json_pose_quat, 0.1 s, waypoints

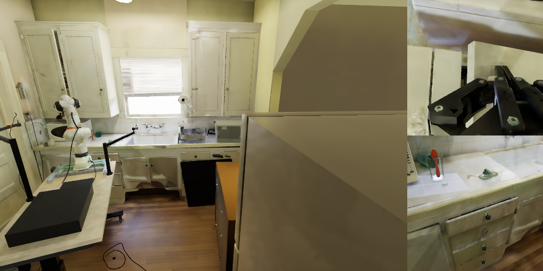R 746 264 573, 86 -1 -50, 2 100 0, 0. Camera -2189 -565 1070, 90 -33 -30, -35 -94 0
{"arm": {"position": [0.746, 0.264, 0.573], "rotation": [0.499, 0.007, 0.867, -0.004], "gripper": 0.000}}

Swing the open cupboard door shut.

{"arm": {"position": [0.801, 0.245, 0.573], "rotation": [0.501, -0.005, 0.866, 0.004], "gripper": 0.001}}
